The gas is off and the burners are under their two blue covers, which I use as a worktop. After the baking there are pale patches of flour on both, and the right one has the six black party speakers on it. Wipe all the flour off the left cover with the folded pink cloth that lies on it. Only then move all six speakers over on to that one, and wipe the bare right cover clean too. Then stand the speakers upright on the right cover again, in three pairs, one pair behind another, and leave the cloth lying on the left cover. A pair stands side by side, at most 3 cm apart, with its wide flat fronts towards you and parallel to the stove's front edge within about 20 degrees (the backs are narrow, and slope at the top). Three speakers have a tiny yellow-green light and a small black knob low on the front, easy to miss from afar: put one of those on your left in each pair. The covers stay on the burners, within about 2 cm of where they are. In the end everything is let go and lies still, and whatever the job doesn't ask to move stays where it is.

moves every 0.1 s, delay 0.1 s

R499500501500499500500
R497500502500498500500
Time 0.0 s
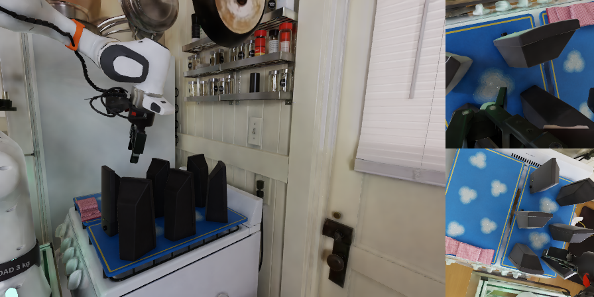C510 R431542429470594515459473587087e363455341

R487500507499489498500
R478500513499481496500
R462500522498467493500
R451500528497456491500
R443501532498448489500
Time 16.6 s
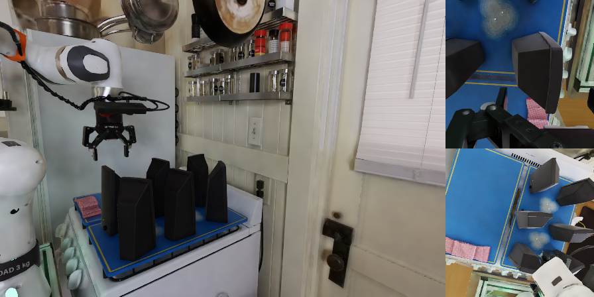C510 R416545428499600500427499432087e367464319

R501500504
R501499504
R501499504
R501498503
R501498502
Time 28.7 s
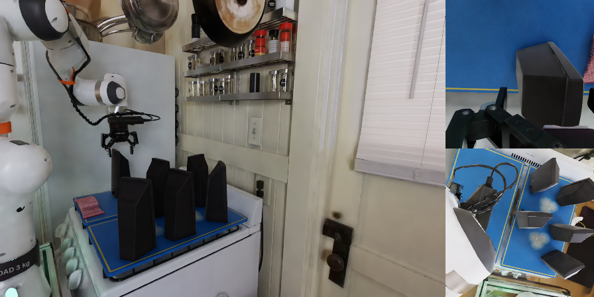C510 R393554499503600502424504435087e386451383

R558465441497492503500
R559482436497491504500
R558497435497490505500
R556504436498490505500
R555506438498490505500
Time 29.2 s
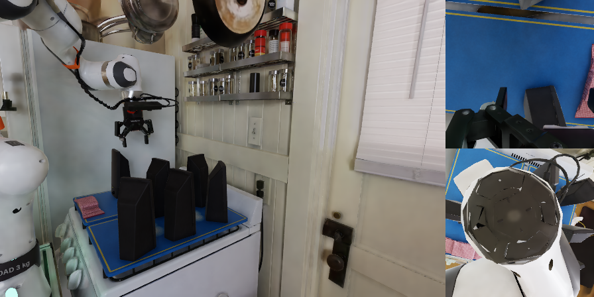C510 R419544479504600501430504428087e385449366

R554504441499490505500
R550503448499490504500
R547502454499491503500
R535502467499492503500
R524502478499493502500
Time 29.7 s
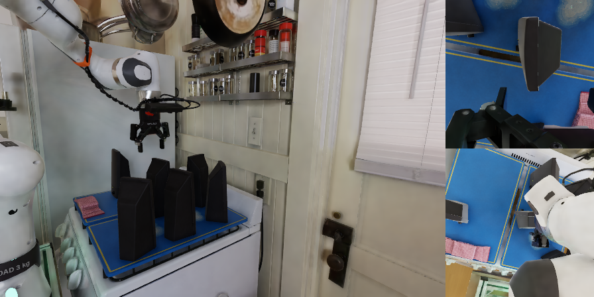C510 R439544461502600502437502423087e384449357

R512502488498495502500
R506503494498496501500
R503503497498497501500
R502502497498497501500
R502502497498498501500
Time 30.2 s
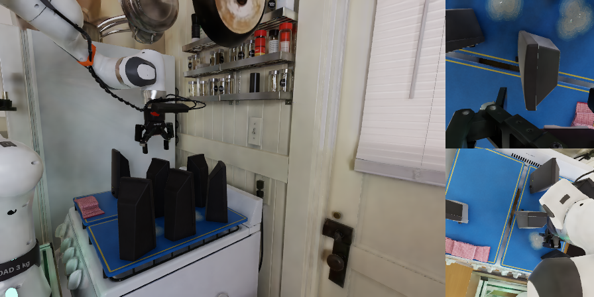C510 R442544459501600502439502421087e383449356

R502502498498498501500
R502502498
R502502498
R502502499
hold
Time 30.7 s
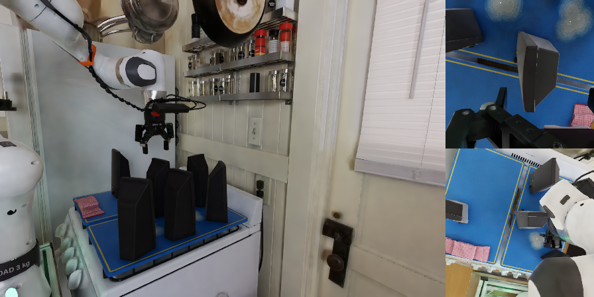C510 R442544458501600501440501420087e384449356

hold
R500499502
R500498502
R500498502
R500498502
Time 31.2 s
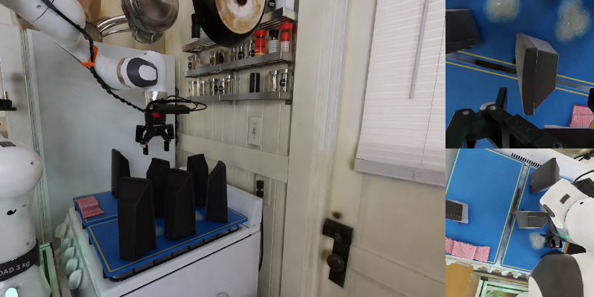C510 R442545458500600500440500420087e384449357

hold
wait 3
R500502499
R500503499500502500500
R500514499
R500524499500503500500
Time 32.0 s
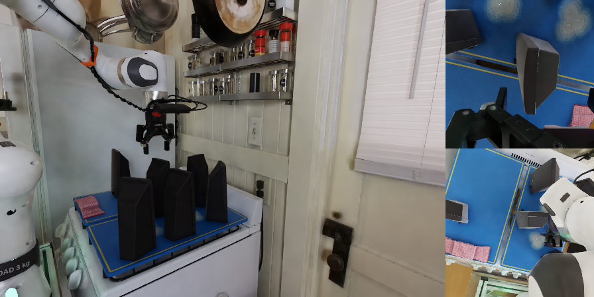C510 R443545458500600500440500420087e384449358

R499540500
R500551501502503500500
R500551502502502499500
R499546502503502499500
R499531503503502499500
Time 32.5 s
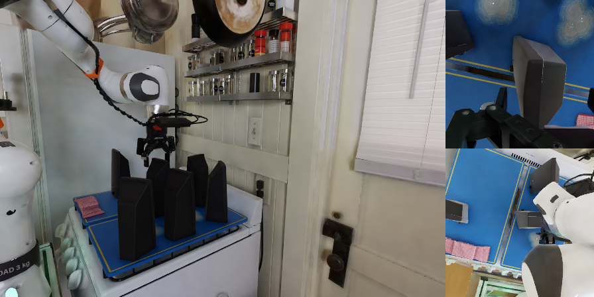C510 R443560457499600497439497420087e387449362

R499518503503502499500
R500508503503502499500
R500503503504502499500
R500501503504502498500
R499501503504502499500
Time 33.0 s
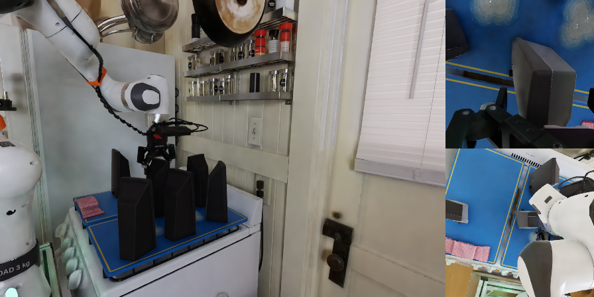C510 R443564457499600497439497420087e388449365

R499502502504502499500
R498502501503502499500
R497501499
R497499499
R497498499
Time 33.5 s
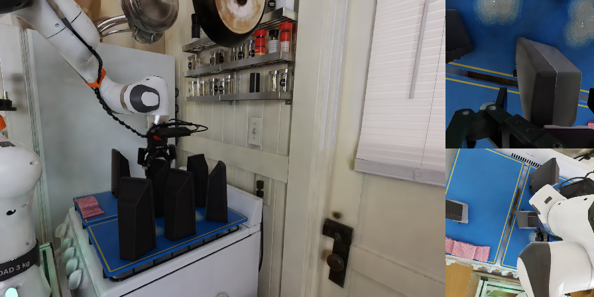C510 R443565458500600499438500422087e388449365

R498497500
R498498500
hold
hold
hold
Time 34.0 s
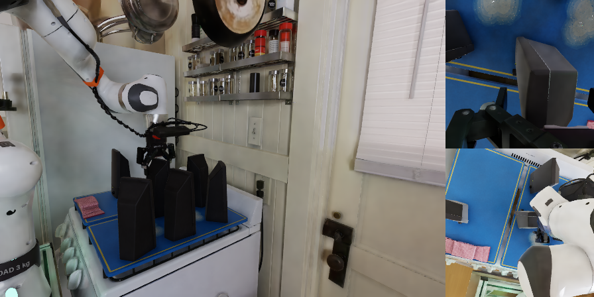C510 R443564458501600500438501422087e387449363

hold
R500501501500499500460
R500501501500499500460
R500501501500499500460
R500501501500499500460
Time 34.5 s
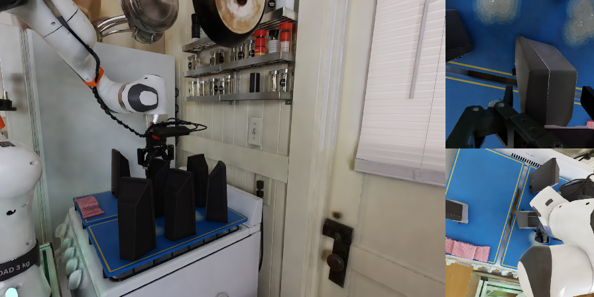C510 R443564458500600500438501422066e387449363

R500501501500499500460
R500501501500499500460
R500501501500499500460
R500501501500499500460
hold
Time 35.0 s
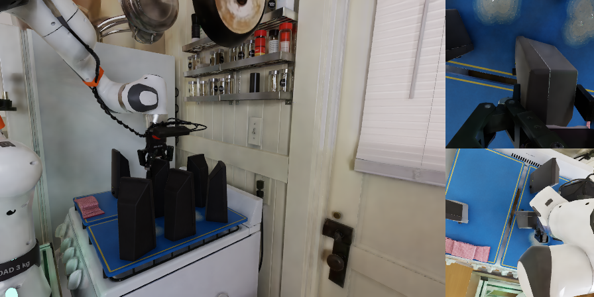C510 R443564458500600501438501422059e387449363

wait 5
R502493503
R503485505
R504477507
R506469509
R506471507
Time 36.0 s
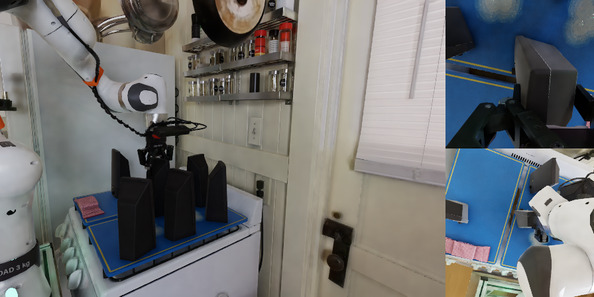C510 R443562459501600501439502421059e387449363

R505476503
R503481500
R502485498
R502486498
R502486498
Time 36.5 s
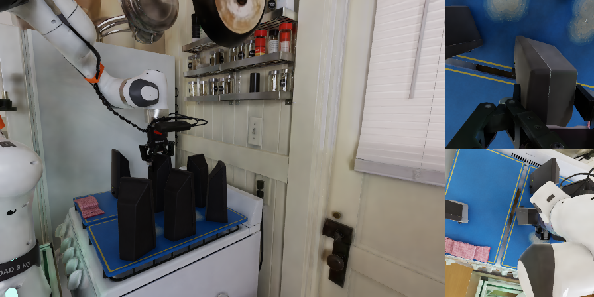C510 R443559460501600502439502421059e387449363

R502487498
R501490498
R500494498
R499498497
R499500497
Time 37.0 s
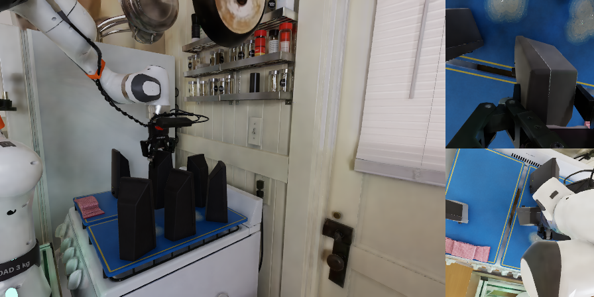C510 R444556461500600500439500421059e387449363

R499501498
R499501498
R499501498
R499501498
R499501498
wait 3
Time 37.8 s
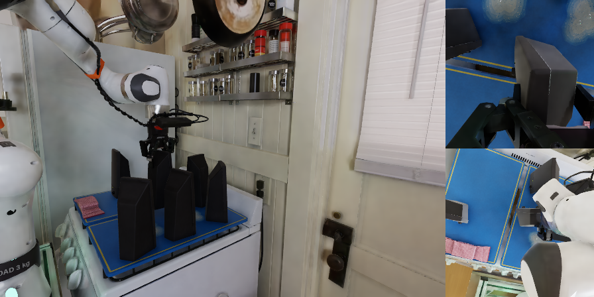C510 R444556460500600500439500421059e387449362

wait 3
R500500503500502500490
R500499504
R496499512500511500490
R493499519500519500490
R489499530500532500490
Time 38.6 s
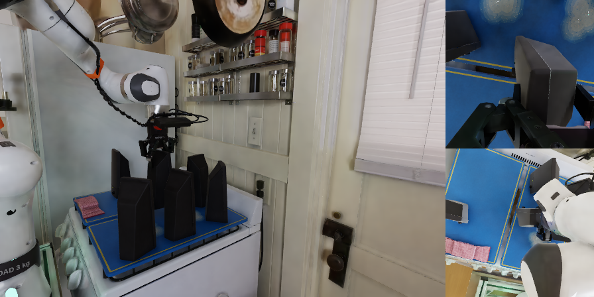C510 R442556461500600501432500427059e387449363

R487500538499542500490
R488501542499550500490
R489503543499554500490
R491504542499556501490
R492504541499557501490
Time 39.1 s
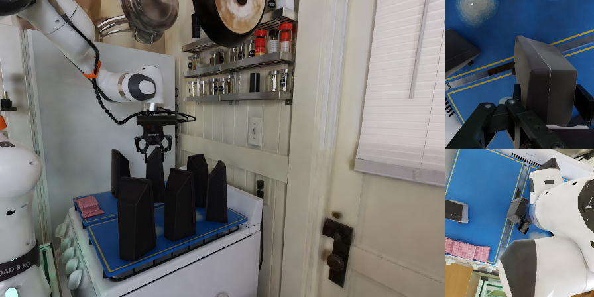C510 R436555472501600501402501480059e387449368

R492504541499557501490
R492504540499558501490
R492504540498558501490
R492504540498558502490
R492504539498558502490
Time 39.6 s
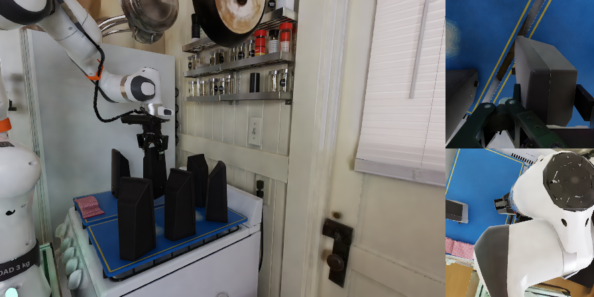C510 R432555483501600502411500545059e390450376

R492504538498558502490
R491504538497557502490
R489504538497557502490
R487505539496557501490
R486505539496557501490
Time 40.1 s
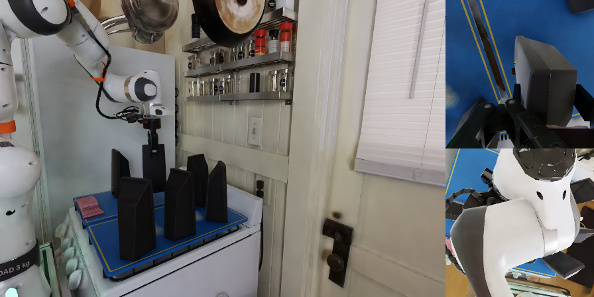C510 R428554496500600503473497596059e393452385

R485506540496557501490
R485506541496557500490
R483507542496557500490
R482507543495556499490
R482510540495549499490
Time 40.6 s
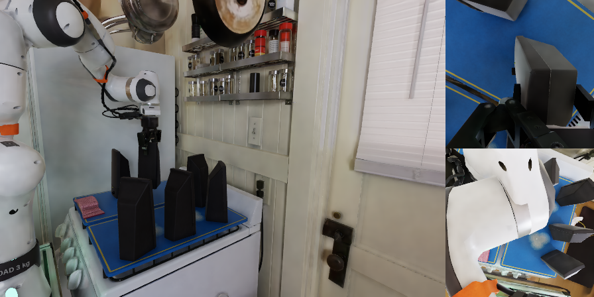C510 R420554509498600504546498589059e395455393

R484512538495542498490
R491516528495529498490
R496518520495519498490
R502518512496510497490
R505517507496505497490
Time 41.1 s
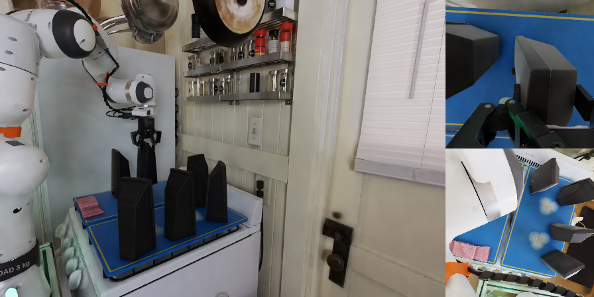C510 R414556518497600503576501565059e396459401

R505516505496502497490
R504515504497500497490
R503516505497500497490
R503518505497499497490
R503517505498499496490
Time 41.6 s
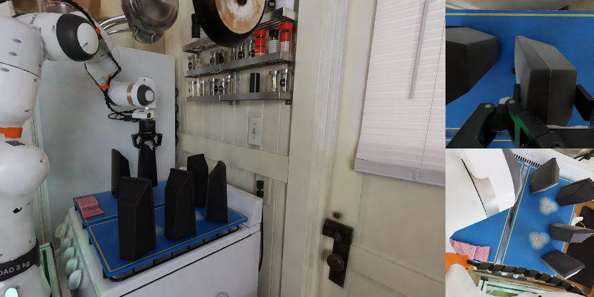C510 R414559518496600501577502563059e396460403

R503516505498499496490
R503513506499499496490
R503511506499500496490
R503510506499500496490
R503510506499499497490
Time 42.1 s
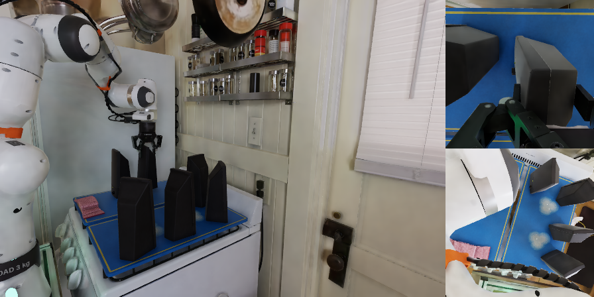C510 R414561518497600500577502563059e397460404

R502509506
R501507506
R502504505
R502500503
R501498501
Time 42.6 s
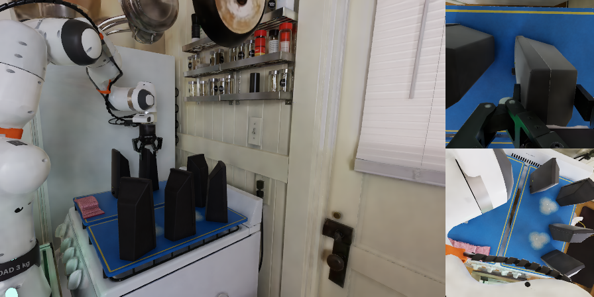C510 R415564520499600499577501564059e396462406

R500497499
R499498498
R499499497
R499499497
R499499497
R499499497
R499500497
R499499497
R498499495500500500528
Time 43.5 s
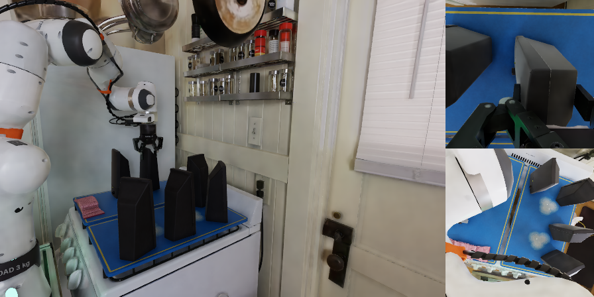C510 R415563520500600500577500564059e397462406

R498500493500500500528
R498500490500500500528
R497501486499500500521
R497500485499500500513
R498499484
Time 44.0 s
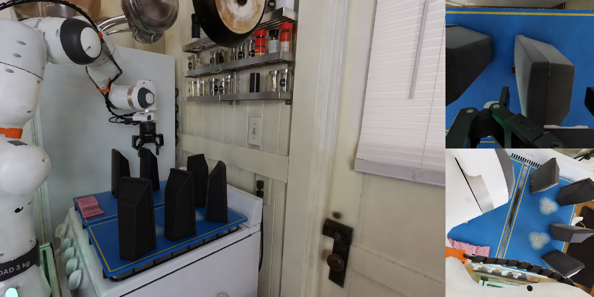C510 R415561519500600501577500564087e396460404

R501480474499498500500
R504463463498496501500
R510456442498492501500
R514455425499489501500
R516472411499487502500
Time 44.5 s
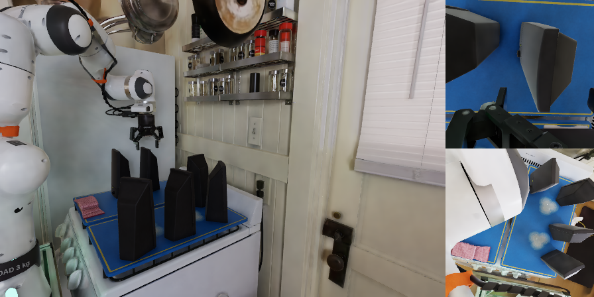C510 R418548510502600500573498568087e393456393

R515489403499486503500
R513502400499485503500
R512509401500485504500
R511511403501485504500
R511510406502485503500
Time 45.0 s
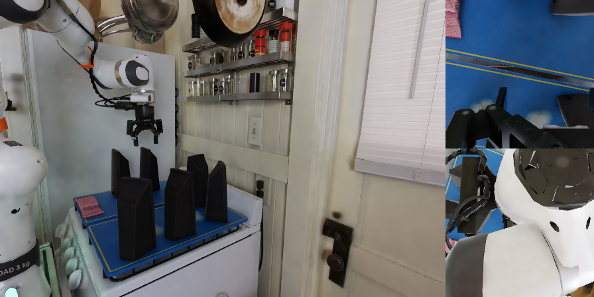C510 R427543477502600497560501580087e386450368

R511509408503485503500
R511508410503485502500
R512507410503485502500
R514506410502485501500
R515506409501485500500
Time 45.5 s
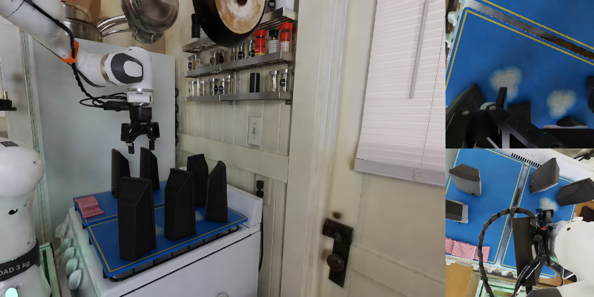C510 R433543446500600499545501589087e377452343

R516505410501484500500
R515505411501484500500
R515505413501484500500
R514506419502485500500
R513506425502486500500
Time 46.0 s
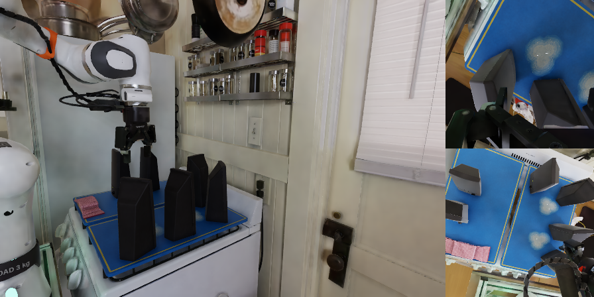C510 R441543414500600498528502596087e366462324

R509506442502488500500
R505506457501491500500
R501506475500494500500
R500506486499496500500
R500506492499497500500
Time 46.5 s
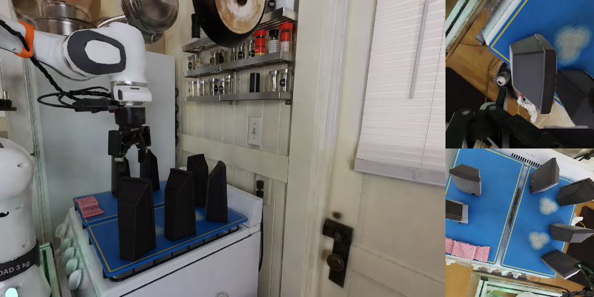C510 R444543400500600501520499598087e358471315

R501506494
R501506494
R501505495
R501503497
R501502498
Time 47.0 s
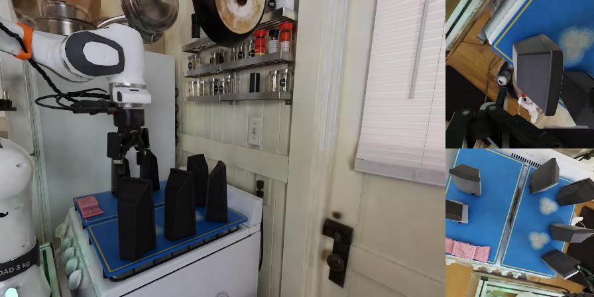C510 R444545398500600500518500598087e357471315

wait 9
R501501502
R501503502500501500500
R501513502
R501524502500502500500
R501539501
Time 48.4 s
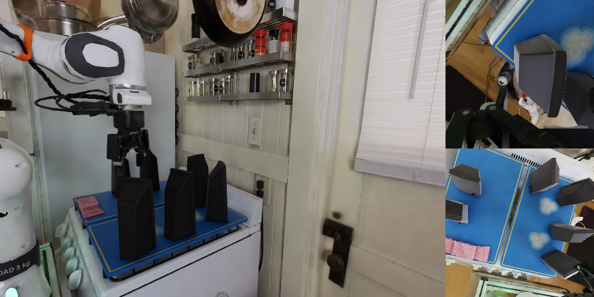C510 R444547398500600500517500598087e357471315

R501549501
R501548501
R501543501
R501528501
R502517500
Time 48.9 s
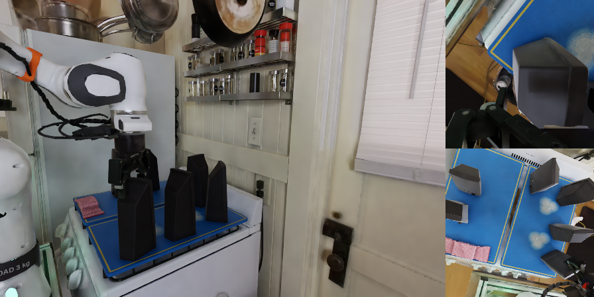C510 R443562398499600500518500598087e358469317

R503507500
R503503500
R503502501
R503502501
R502502500
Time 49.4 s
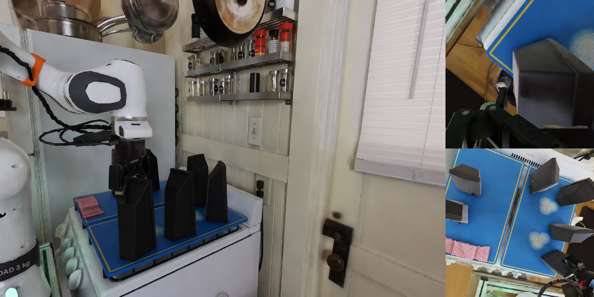C510 R444564398499600500518500598087e358468319

hold
hold
hold
hold
R500499500500500500460
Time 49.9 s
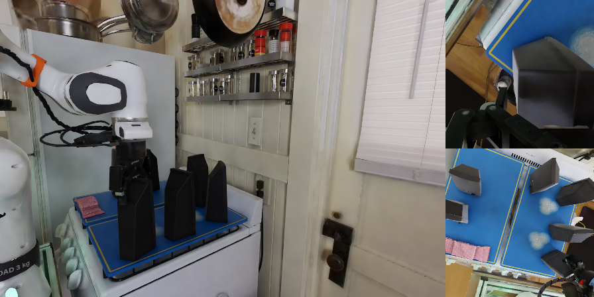C510 R444564398500600500519501598087e358467319

R500499500500500500460
R500499500500500500460
R500499500500500500460
R500499500500500500460
R500499501500500500460
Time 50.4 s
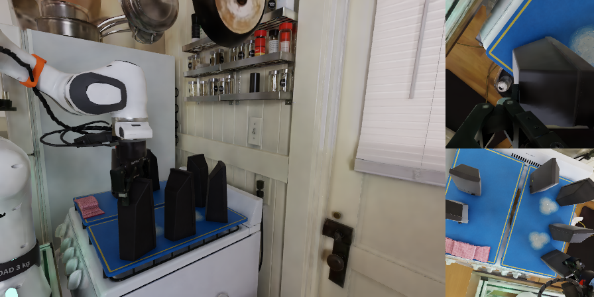C510 R444564398500600499520501598062e358467319

R500499501500500500460
R500499501500500500460
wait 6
R502491502
R504483503
R506476505
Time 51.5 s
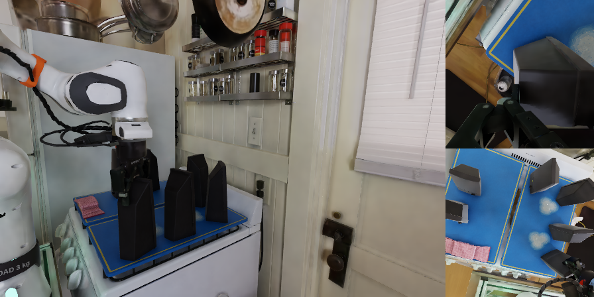C510 R444564398500600499520501598060e358467319

R506471506500500500460
R502475504500500501460
R498482503500500502460
R495488503500499503490
R493491503500499503490
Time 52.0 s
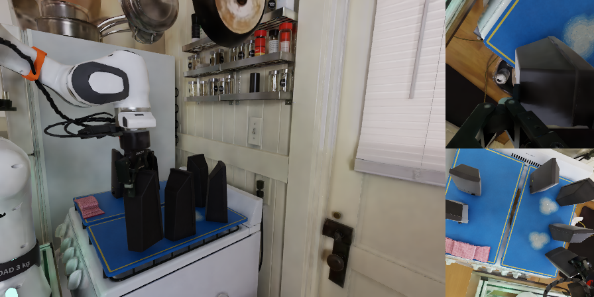C510 R448558399503600500520499598060e358467319

R493492503500499504490
R493492503500499503490
R495492503
R497494502
R498497501
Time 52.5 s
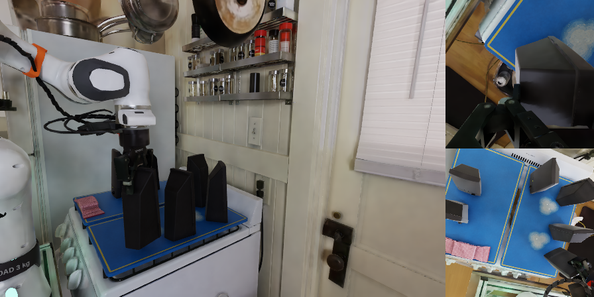C510 R446556400501600500520500598060e359467319

hold
hold
hold
R499501500
R498501502500499500490
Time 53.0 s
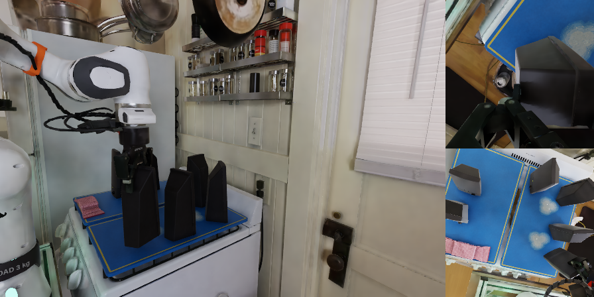C510 R446556400500600500519500598060e360467319

R491501512500493500490
R484501523500487500490
R475501543500474500490
R470502557500463500490
R473502569500453500490
R480502576500448500490
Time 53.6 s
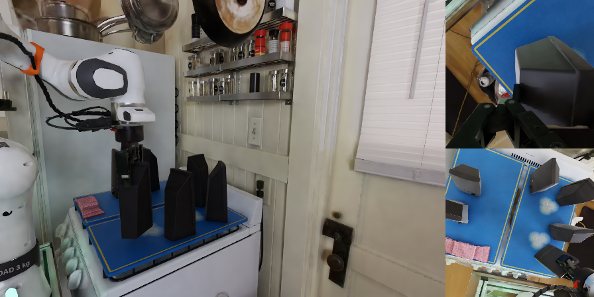C510 R436555414500600500485500599060e368464319

R490503578500445500490
R496504578499444499490
R502505577499444500490
R505506577499444500490
R508506577499444500490
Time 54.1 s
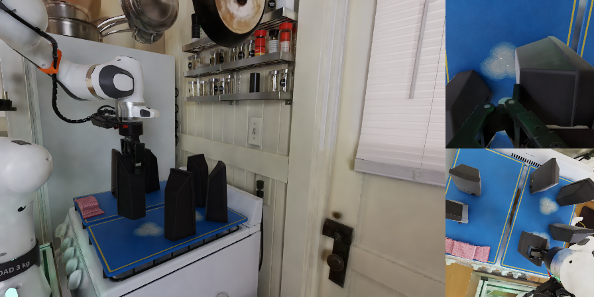C510 R429555440500600500422500563060e385455333

R510506577500444499490
R511505579500444499490
R512505580500443499490
R513505584500443499490
R515505587501444498490
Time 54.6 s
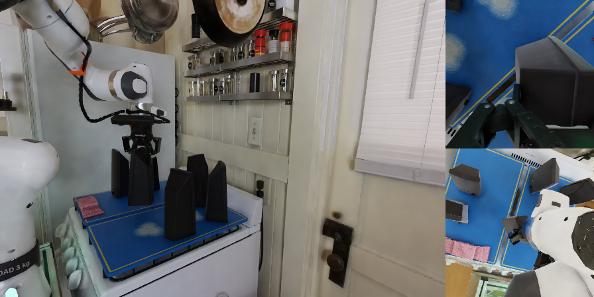C510 R428554466498600499400498493060e393450358

R517507588501449498490
R519508586501454497490
R520511571501465497490
R519513555500475497490
R517514534500486497490
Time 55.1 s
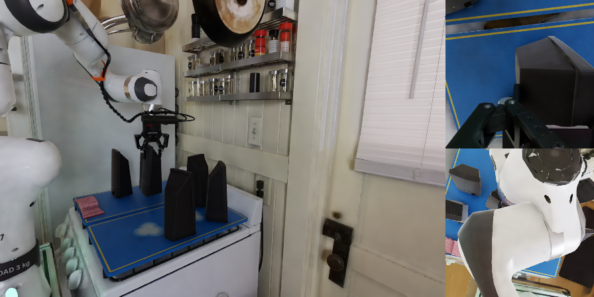C510 R429556493498600500420499441060e392452383

R515512519500493498490
R512509509
R511506504
R511507502
R511509502
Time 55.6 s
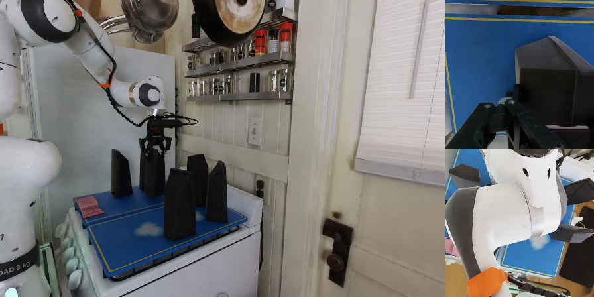C510 R430560497499600498424498435060e391454392

R511510502
R512512502502502498490
R512510502502502498490
R512507503503502498490
R512505502503502498490
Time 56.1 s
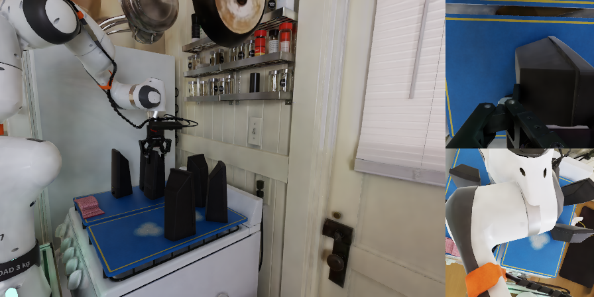C510 R430563497499600497424497435060e391454393

R512503502503502498490
R512503502503502498490
R512503502503502498490
R510503501502501499490
R507503499
